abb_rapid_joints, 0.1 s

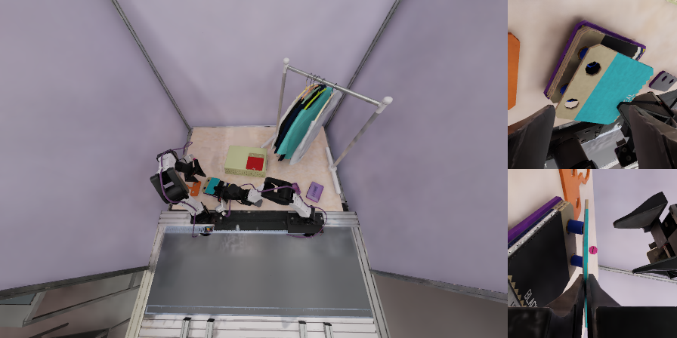R joints 74 129 67 47 -8 -91, 169 260 72, 13 96 -26, 8 25 96, 4. L joints 31 96 69 -71 30 15, 235 358 108, 15 -49 -86, 27 -82 51, 69. Camera -164 -15 962, 47 3 -88, 1 -100 -3
T_ROB_R: MoveAbsJ [74.4,129.4,66.6,47.2,-7.6,-90.7], vmax, fine, tool0;
T_ROB_R: g_MoveTo 3.5;
T_ROB_L: MoveAbsJ [30.8,95.6,69.0,-71.3,29.6,15.0], vmax, fine, tool0;
T_ROB_L: g_MoveTo 69.2;

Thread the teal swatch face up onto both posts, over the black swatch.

T_ROB_R: MoveAbsJ [74.4,129.4,67.0,47.4,-6.6,-90.2], vmax, fine, tool0;
T_ROB_R: g_MoveTo 0.0;
T_ROB_L: g_MoveTo 70.2;
